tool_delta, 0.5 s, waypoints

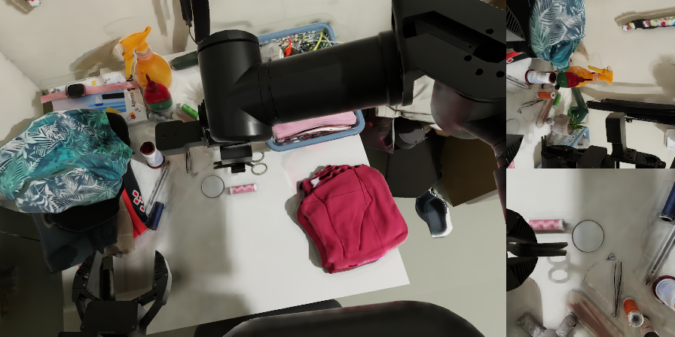R -34 728 252, -1 100 1, -15 -1 99, 15. L -205 636 71, 0 25 97, 100 -2 0, 94. Camera 820, 0 95 31, 100 0 0

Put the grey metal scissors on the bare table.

R514522567500499501485
